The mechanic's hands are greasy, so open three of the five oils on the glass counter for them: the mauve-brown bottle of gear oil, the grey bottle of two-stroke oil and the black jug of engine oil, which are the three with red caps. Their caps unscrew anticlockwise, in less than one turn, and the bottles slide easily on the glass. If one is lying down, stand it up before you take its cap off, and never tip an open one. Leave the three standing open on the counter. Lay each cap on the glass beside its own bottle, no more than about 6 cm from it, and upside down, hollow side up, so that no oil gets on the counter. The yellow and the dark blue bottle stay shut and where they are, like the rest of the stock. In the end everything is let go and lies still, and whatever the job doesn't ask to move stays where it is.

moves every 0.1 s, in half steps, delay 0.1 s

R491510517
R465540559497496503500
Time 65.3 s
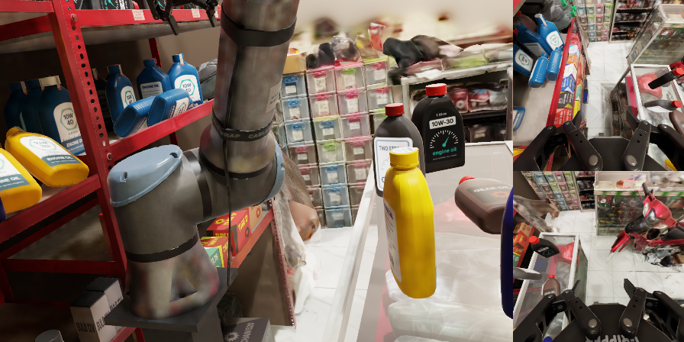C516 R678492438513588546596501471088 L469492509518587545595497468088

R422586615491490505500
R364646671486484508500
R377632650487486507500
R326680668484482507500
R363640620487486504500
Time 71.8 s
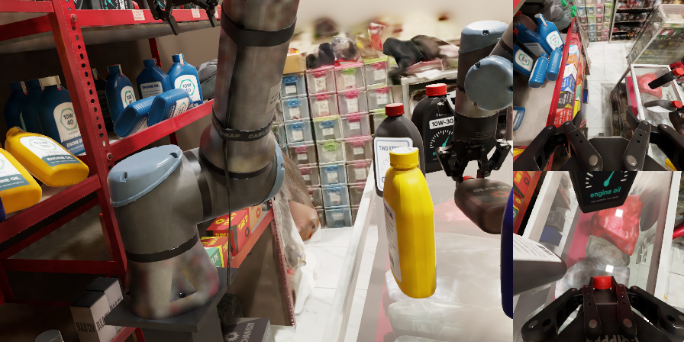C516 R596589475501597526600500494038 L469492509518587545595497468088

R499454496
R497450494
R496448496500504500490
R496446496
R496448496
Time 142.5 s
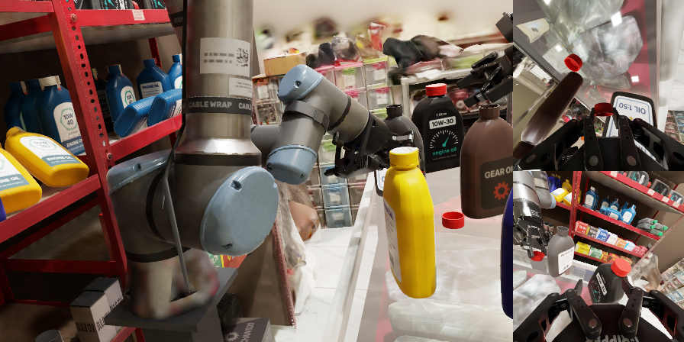C516 R608549512420549536521468592082 L568574469568567530437532571038

R526538519479508509500 L497548500539512518490
R519530515483506508500 L497536500529510513490
R519528515483506508505 L499534501524508511490
R518528513484506507505 L499532501521506508490
R518528513483506505505 L499532501521506508490
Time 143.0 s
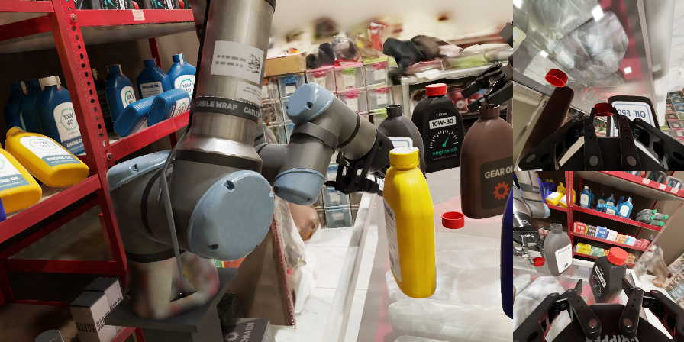C516 R611554515420549533526478594082 L568581469565566538440514579038

R517528512484504504505 L499532501518506508490
R517526512486504505500 L500530500518506508490
R515524510486504505500 L500528500515506507490
R514520509489504505500 L500524500514504506490
R513518507490504504500 L500522500510502504490
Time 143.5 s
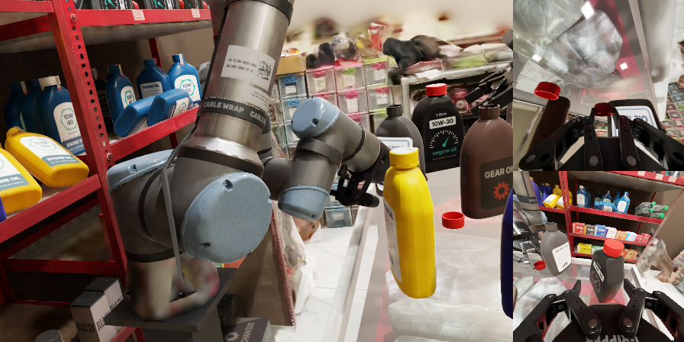C516 R613557517419550531528486595087 L568585469563565542442504581038

R513516507490504504500 L500520500506502503490
R511516506491502503500 L497518500
R511516506491502503500 L497516500
R510514504491502503500 L497516500
R508514506493502501500 L499514501
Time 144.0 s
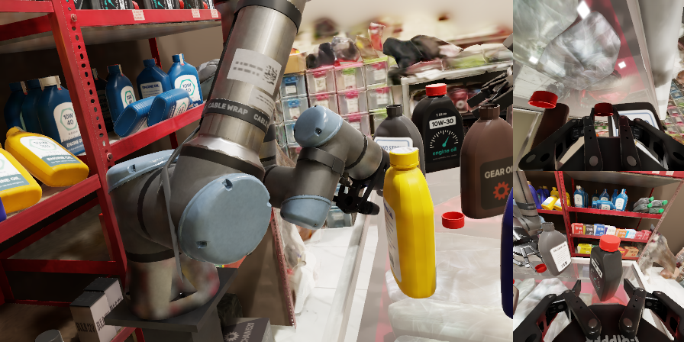C516 R615559518419550530530492595087 L568588469563564544443500582038

R507512504494502503500 L499512501
R507512504494502503500 L500508500
R507510504 L500506500
R507510504
R506510503496502501500
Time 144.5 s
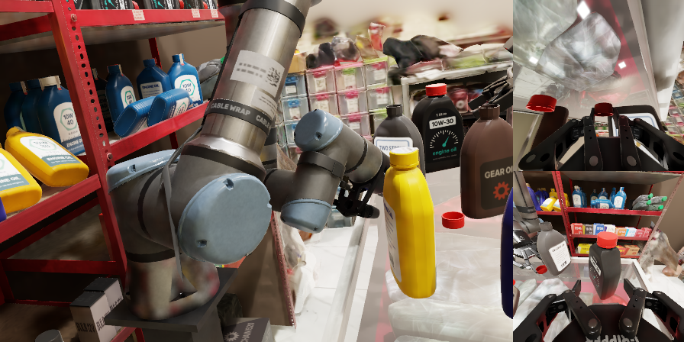C516 R616561518418550529531495595087 L568590469563564544443500582038

R506510503
R506510503494502503500
R506510503494502503500
R506510503494502503500
R506510503
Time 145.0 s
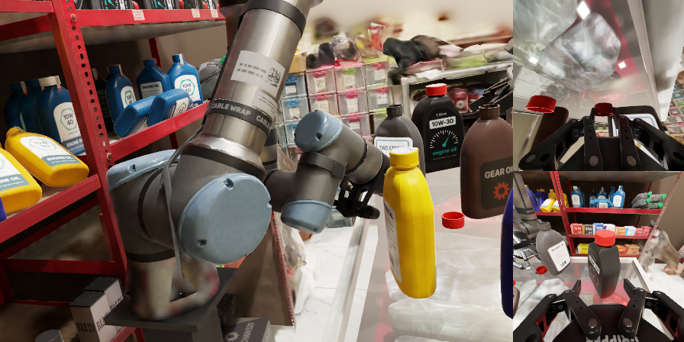C516 R616562519418550529531497595087 L568590469563564544443500582038

R507510504
R507510504496502501500
R506508503
R504506502
R503506500
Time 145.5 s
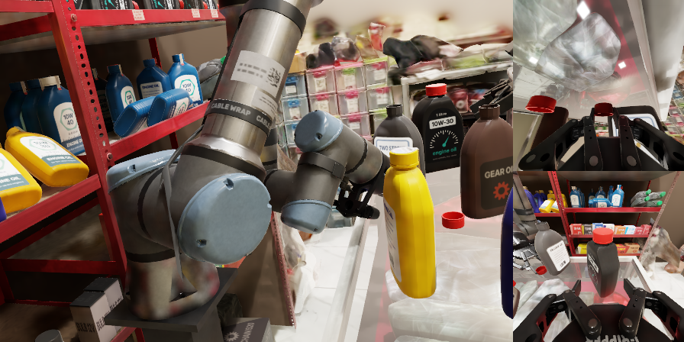C516 R617562519418550528532499595087 L567590469563564544443500582038

R503504500
R503504500
hold
hold
hold
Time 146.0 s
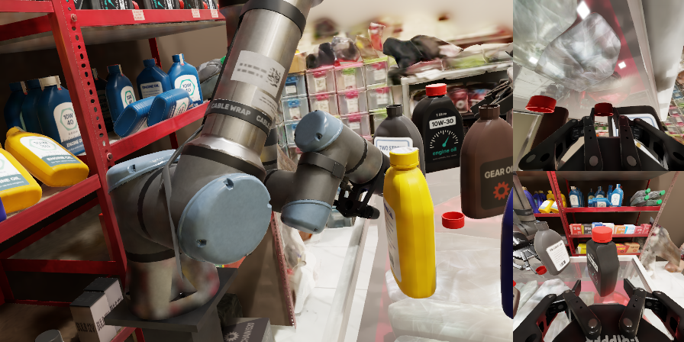C516 R617563519418550528533500595087 L567590469563564544443500582038

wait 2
L500500500500500500518
L500498500500500500518
L500498500500500500518
L500498500500500500518
L500500500500500500510
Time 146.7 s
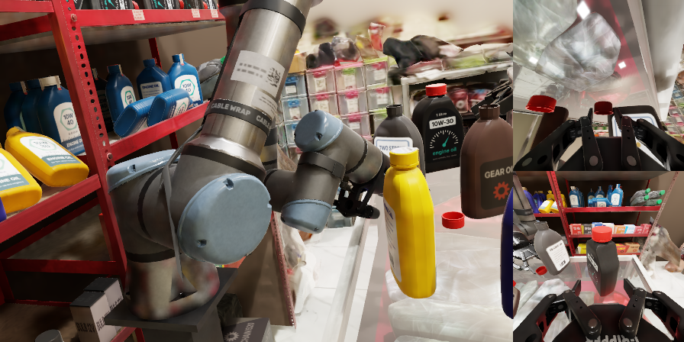C516 R617563519418550528533500595087 L568590469563564544443500582052

hold
L494490497
L487480493
L483472488
L480466488
L480462488501502501500
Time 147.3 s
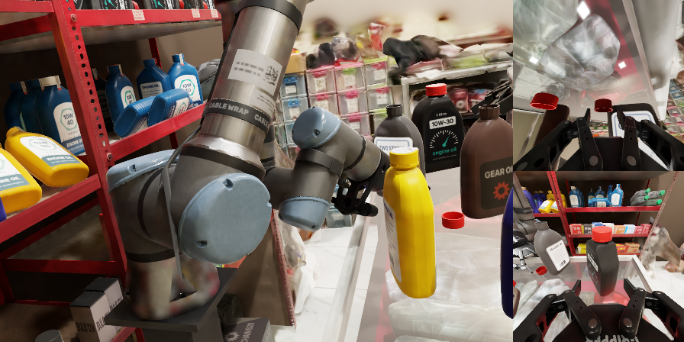C516 R617563519418550528533500595087 L566588468563564544443500582056

L482460490503504503500
L483458488503504506500
L485458490503506506500
L487458493505508509500
L489456494507510510500
